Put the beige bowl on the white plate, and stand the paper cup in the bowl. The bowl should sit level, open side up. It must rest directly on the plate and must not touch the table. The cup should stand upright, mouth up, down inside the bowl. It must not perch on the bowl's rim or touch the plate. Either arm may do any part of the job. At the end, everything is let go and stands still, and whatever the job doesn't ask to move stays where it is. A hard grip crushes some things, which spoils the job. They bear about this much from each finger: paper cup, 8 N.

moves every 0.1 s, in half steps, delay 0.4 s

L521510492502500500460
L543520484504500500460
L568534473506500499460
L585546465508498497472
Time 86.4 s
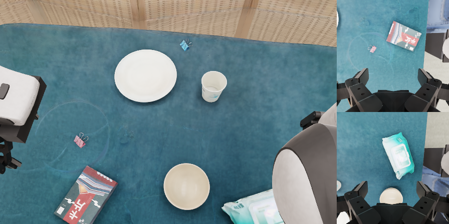C565 R559627279502600499489499401085e546541162 L436626294498600499487499401085e423542177

L586550459510498497486
L584550456512498497500
L582548454512496497500
L580546454514496497500
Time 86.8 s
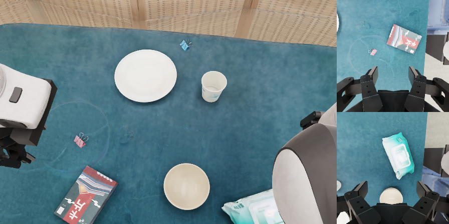C565 R559627279502600499489499401085e546541162 L441628293498600500486500401048e422542176

L555534464510496497500
L555534464510498497500
L559536466510496497500
L573542463512496497500
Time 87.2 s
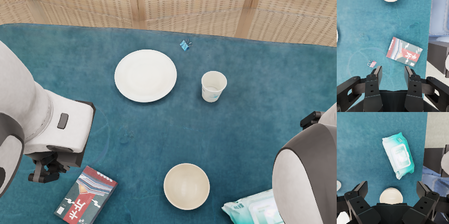C565 R559627279502600499489499401085e546541162 L454635289499600504486504401040e421543175

L555534466510498497500
L557538466508498497500
L559540466508496497500
L571546465510496497500
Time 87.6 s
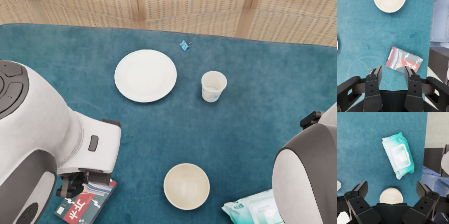C565 R559627279502600499489499401085e546541162 L464639285500600508486508401040e420544173

L553540471506498497500
L559544470504498498500
L566548471504496498500
L579556468504496498500
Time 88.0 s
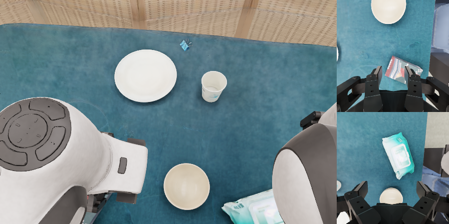C565 R559627279502600499489499401085e546541162 L473643281501599512487512402040e419544173

L562550472
L565554469500498498500
L569554471500498498500
L581556468502498498500
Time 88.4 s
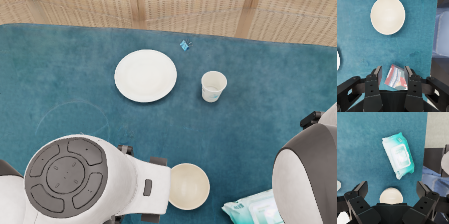C565 R559627279502600499489499401085e546541162 L482646277501598518487518402040e419544173

L566546471e542480542
L571550471500498496500e549478549
L576552474
L582560476502496496500
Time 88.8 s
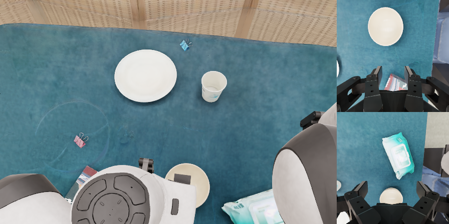C565 R559627279502600499489499401085e546541162 L491652273501598521487521403040e422542177

L577574482
L565580490498496498500
L552580497
L544572500494498497500
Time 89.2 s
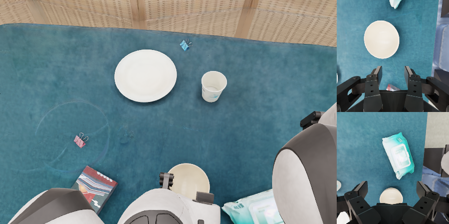C565 R559627279502600499489499401085e546541162 L500657269502597525487525404040e428540181

L536556498494498497500
L528546499494498497500
L520540500494498497500
L516534500494500497500
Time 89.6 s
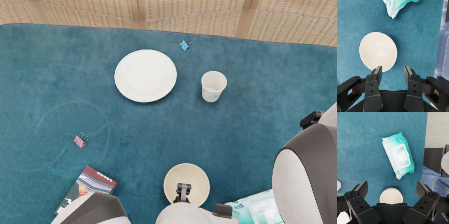C565 R559627279502600499489499401085e546541162 L508666268502596529488529405040e438538188

L514532499494500497500
L514532497494500497500
L514530495494498497500
L514530495494498497500
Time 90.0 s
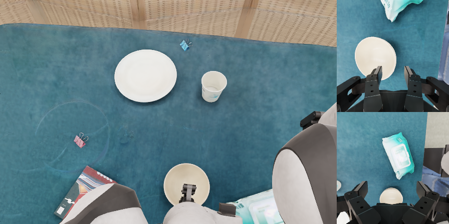C565 R559627279502600499489499401085e546541162 L511672269502596528488528405040e444537196

L514524495494500497500
L513518493494500497500
L513512491492500497500
L513510491494500497500
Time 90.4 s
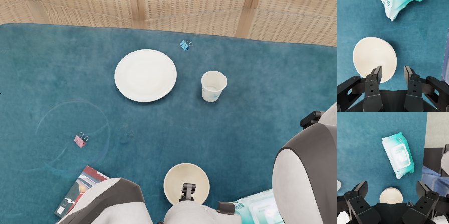C565 R559627279502600499489499401085e546541162 L511675270502596529488529405040e447537200

L511510489494500497500
L509510489494498497500
L507508491494498497500
L505506493494500497500
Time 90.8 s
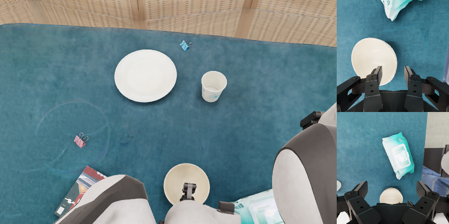C565 R559627279502600499489499401085e546541162 L511677270502596528488528405040e449537203

L504504496
hold
hold
L498498504
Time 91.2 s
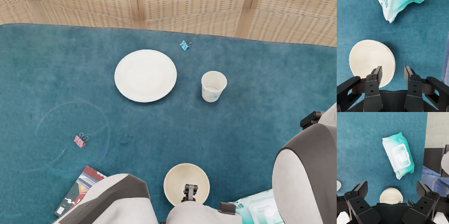C565 R559627279502600499489499401085e546541162 L512678269503596527489527404040e448537205

L496496504
L496496504
L496498504
hold
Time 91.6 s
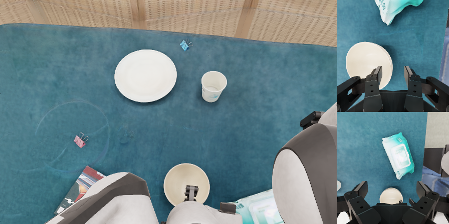C565 R559627279502600499489499401085e546541162 L513678268504597524489525404040e448536207

hold
hold
L495512507
L491526513
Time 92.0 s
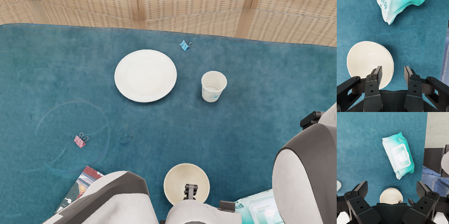C565 R559627279502600499489499401085e546541162 L513678269504597525490525404040e448536207

L491528513
L493534513
L497532508
L501532506
L502528504
L501522506
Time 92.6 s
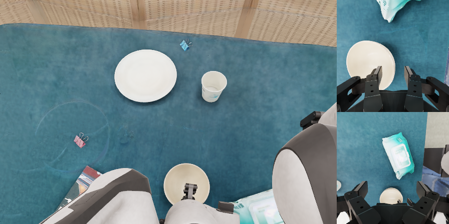C565 R559627279502600499489499401085e546541162 L512681270503596527487527405040e451537209

L499520506
L497522508
L497524508
L493524511502496504500
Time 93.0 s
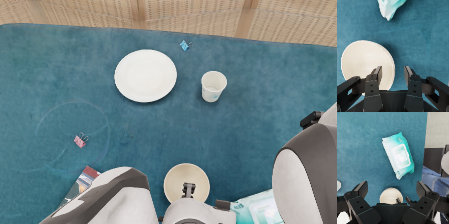C565 R559627279502600499489499401085e546541162 L512685271504597525487526404040e455538212

L491520513505496506500
L489518513505498506500
L489516515505498506500
L489514515505498506500
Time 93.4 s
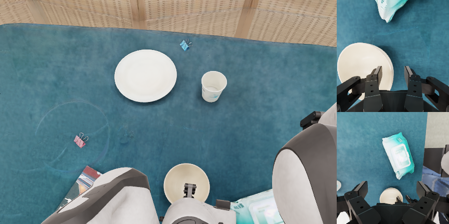C565 R559627279502600499489499401085e546541162 L513687271506597524488524404040e456539214

L489514515505498506500
L489514515505498506500
L491514513505498506460
L493510511504498504460
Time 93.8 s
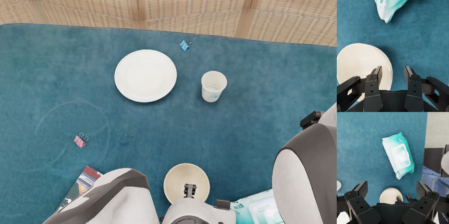C565 R559627279502600499489499401085e546541162 L513687271506597523489524404040e457539215

L497506506504500504462
L500502502502500502477
L504498498500500500491
L501498494498500498494
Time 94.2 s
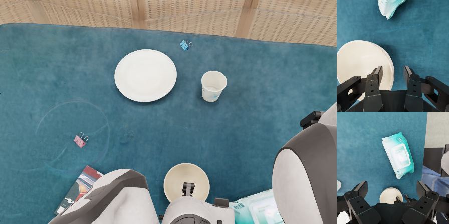C565 R559627279502600499489499401085e546541162 L512689272504597525489525404030e459540214

L501498494498500498494
L501498494498500498494
L501498494
L501498494
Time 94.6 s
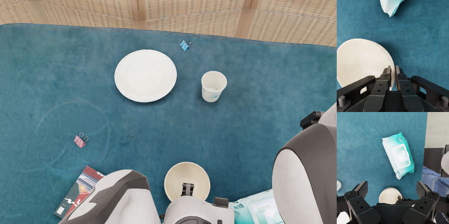C565 R559627279502600499489499401085e546541162 L512689273503596526488527404006e461541212

L501498494
L501498494
L501498494
L501498494
L501498494
L500498496
L500498496
L500498496
L500498496
L500498496
L498498496
L496500498
L494500499
L494502501
L496500500
hold
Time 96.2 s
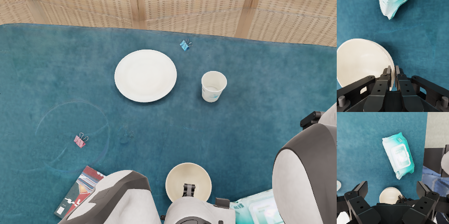C565 R559627279502600499489499401085e546541162 L512689273504597526489526404006e461541213

hold
hold
L500474500
L500450500
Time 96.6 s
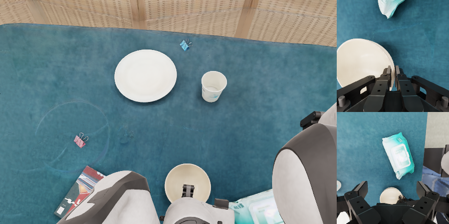C565 R559627279502600499489499401085e546541162 L512689272503597526489526404006e460540213

L495414511
L493392515
L486404540e413474470
L478414566e434482484
L477422591e451488497
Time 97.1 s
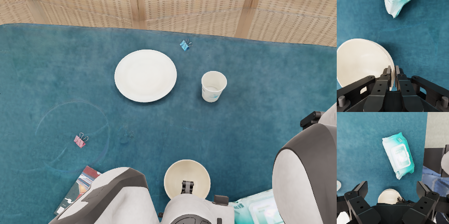C565 R559627279502600499489499401085e546541162 L511685274503596527489527404006e457539211

L478438607
L485454614
L493466613
L508474584
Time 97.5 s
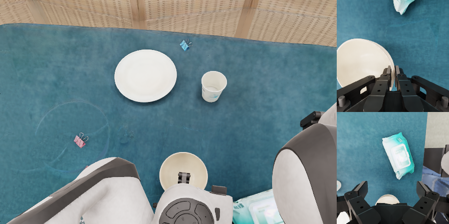C565 R559627279502600499489499401085e546541162 L508677278502597525488525404006e448536210

L509476590
L507476596
L503474610
L509474594506498497494
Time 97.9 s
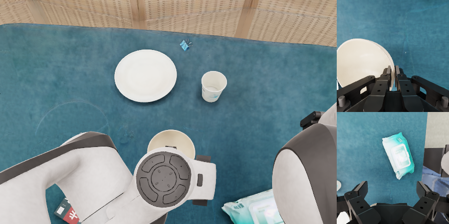C565 R559627279502600499489499401085e546541162 L501673291502597524489524404006e444535214

L507474596504496496494
L506474600504496496494
L499472613506496497494
L504470598508494497494
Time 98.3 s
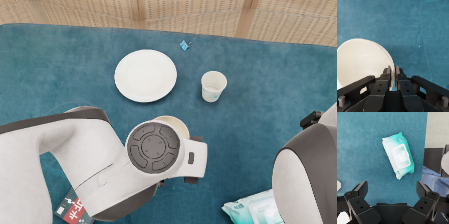C565 R559627279502600499489499401085e546541162 L498673301502597524487524404006e441535224

L500472602506494497494
L499470609508494497494
L492468621508496499494
L498468603508496499494
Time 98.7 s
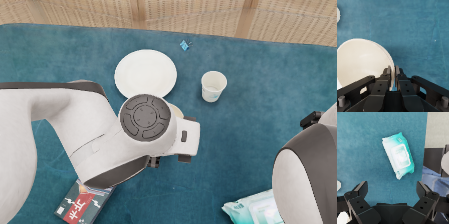C565 R559627279502600499489499401085e546541162 L495673311502597523486523404006e436537234

L497468607508496497494
L493468613510498499494
L486466626510500499494
L491464609510500499494
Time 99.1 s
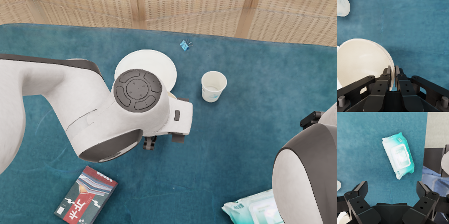C565 R559627279502600499489499401085e546541162 L492673321503598522487522403006e432539243

L491464613510500499494
L490464620510500501494
L485462630510500501494
L491460613512500501494
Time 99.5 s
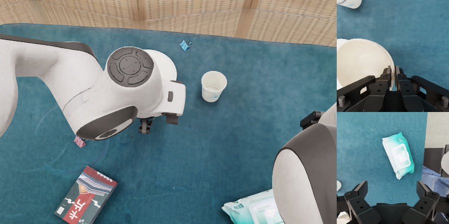C565 R559627279502600499489499401085e546541162 L489674331503598521489522403006e428542250

L493470613512500501494e492526541
L495478607512500501494
L494480603512500501494
L496478601512500501494
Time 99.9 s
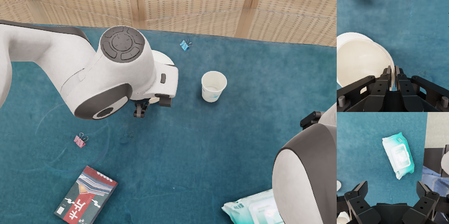C565 R559627279502600499489499401085e546541162 L485674341503598521489521403006e425546256

L499470589512498503494
L502472578512498503494
L505472568512498503494
L508470562514500503494
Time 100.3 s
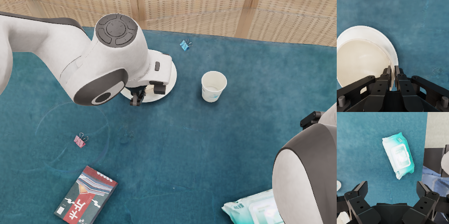C565 R559627279502600499489499401085e546541162 L483677350504598520489521403006e423550262

L506470560514498503494
L506468560514498503494
L506466562514496501494
L506466562516496500494
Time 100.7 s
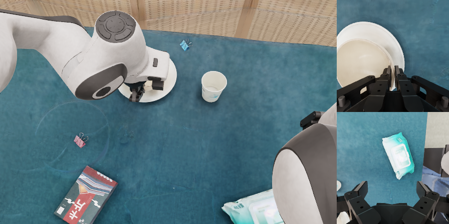C565 R559627279502600499489499401085e546541162 L482681354504598519489520403006e422553266

L506462562516496500494
L508456562516494500494
L510452559516494500494
L510448559518494500494
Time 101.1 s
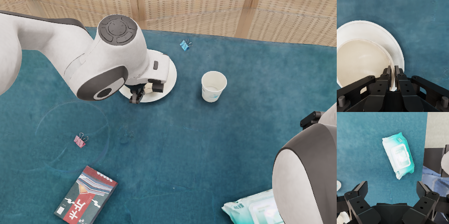C565 R559627279502600499489499401085e546541162 L482684354504598519487519403006e422555269

L510446559518494500494
L508446558516494498494
L507452550514494499494
L503464532510496499494
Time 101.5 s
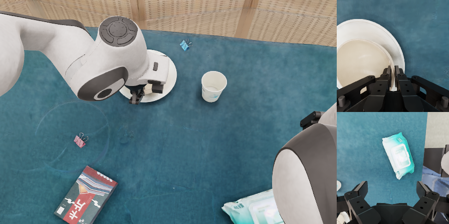C565 R559627279502600499489499401085e546541162 L481686354503598518486519403006e422556270

L501480512
L502490496
L499496490
L497498490
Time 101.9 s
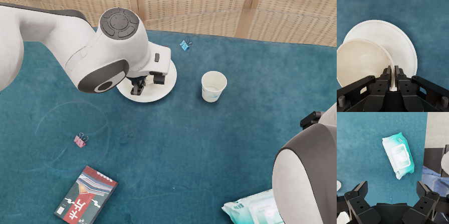C565 R559627279502600499489499401085e546541162 L482681361503597524488524404006e422556270

L495498490
L493498491
L493498491
L493498493
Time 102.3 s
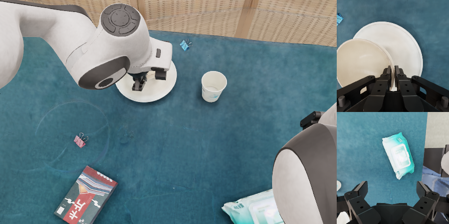C565 R559627279502600499489499401085e546541162 L483679363504597526489526404006e423556270

L493498495
L494498497
L496498498
hold
hold
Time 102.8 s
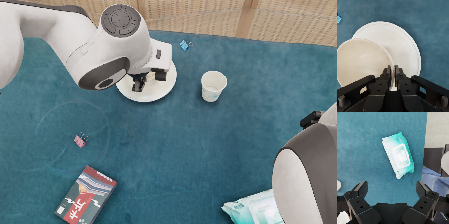C565 R559627279502600499489499401085e546541162 L483679362503597526489526404006e423556269

hold
hold
hold
hold
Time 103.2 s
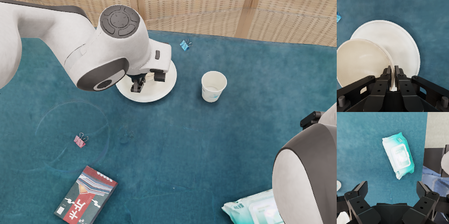C565 R559627279502600499489499401085e546541162 L482679361503597526489526404006e423555269

hold
L502514500
L502526500
L502526500
L502532504
L505536508
L507538509
L509540509
L511534509
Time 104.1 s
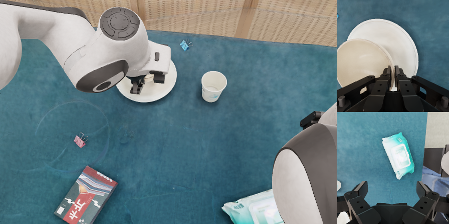C565 R559627279502600499489499401085e546541162 L482680360502597525489526404006e423555269

L513534511
L511534513
L511534513
L511530513
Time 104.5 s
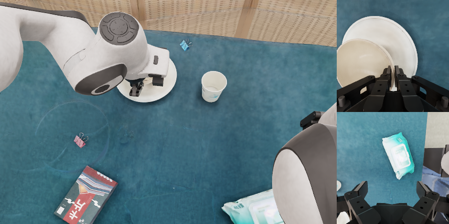C565 R559627279502600499489499401085e546541162 L481682360502597526489526404006e423556269

L512526515
L512522515
L512520517
L512520517
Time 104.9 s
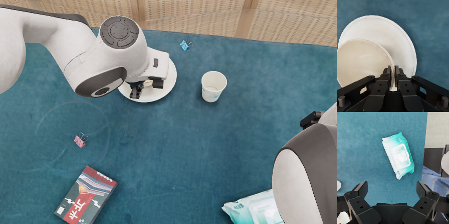C565 R559627279502600499489499401085e546541162 L481685360502597525489526404006e423557270

L512520517
L512518517500502498534
L510514515500500498534
L507508511500500498534
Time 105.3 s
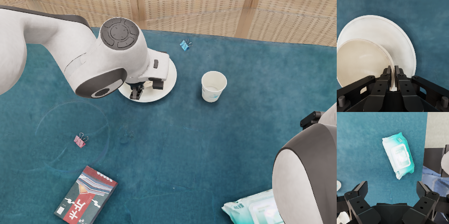C565 R559627279502600499489499401085e546541162 L481685359502597525489525404006e423557271

L503502508500500500522
L498498502500500500510
L498496498
L496496496
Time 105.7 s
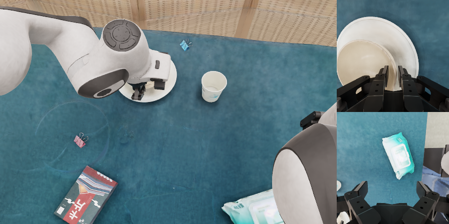C565 R559627279502600499489499401085e546541162 L482688361503597525489526404024e423559273

L495496494
L495496494
L495496494
L495496494
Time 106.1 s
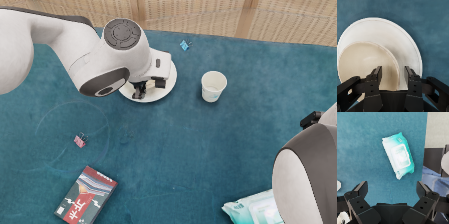C565 R559627279502600499489499401085e546541162 L483688362504597526489526404040e423560274

L495496494
L495496494
L495496494
L495496494
L495496494
L495496494
L495496494
L496496496
L498496496
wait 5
L501478494
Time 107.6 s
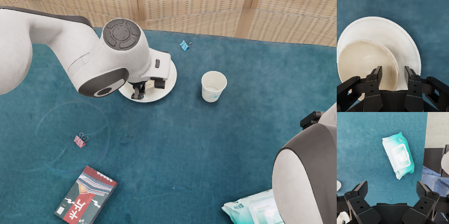C565 R559627279502600499489499401085e546541162 L482687361503597526489526404040e423559273

L501452488
L502424480499490492500
L499402472497480486500
L517402466496470480500
L533412465496466476500
L559442468495462474500
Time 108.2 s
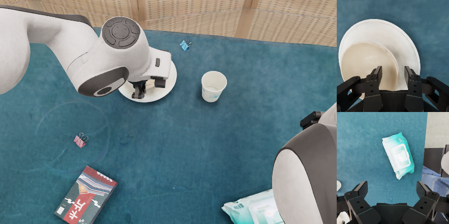C565 R559627279502600499489499401085e546541162 L483685361505597526490526404040e423558271

L582468476497458470500
L571488485497468474500
L579500490497468472540
L586502496495464470540
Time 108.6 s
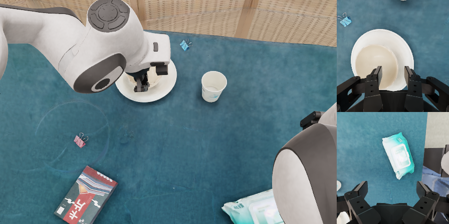C565 R559627279502600499489499401085e546541162 L486671358511596525505525403040e421551263

L572504501497470474540
L583506504497468472531
L591508505495466468520
L575510509495472472507
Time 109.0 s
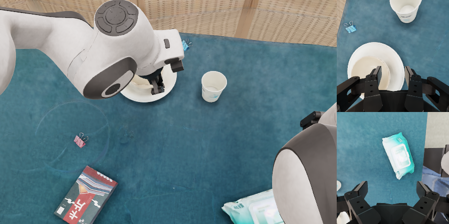C565 R559627279502600499489499401085e546541162 L496667354518595527524522405047e424549261

L585512508495470470500e543522526
L594514511495466468500e551526527
L580514512495470472500
L581520510495472474500
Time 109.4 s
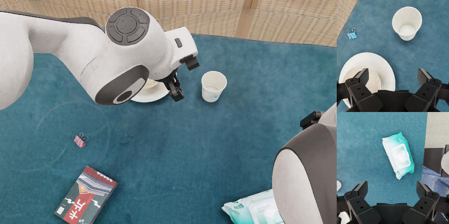C565 R559627279502600499489499401085e546541162 L506666352524593529539518410084e428549262

L578522514495474474500
L574524519495474474500
L566526522496478478500
L555534523496482482500
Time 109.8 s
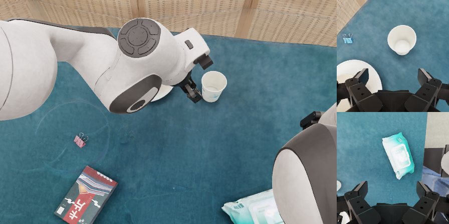C565 R559627279502600499489499401085e546541162 L516666351530590532553512416085e434550262

L545536524496486484500
L536536523499490486500
L532536523499490488500
L532536523499492490500
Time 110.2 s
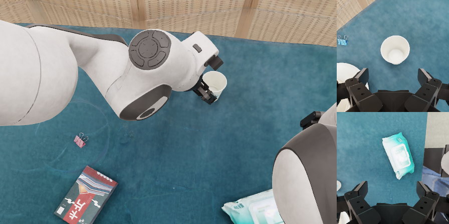C565 R559627279502600499489499401085e546541162 L523667350534587534562506422085e438551263

L534534521499492490500
L536534521499492490500
L532528519499494492500
L528524519499496492500
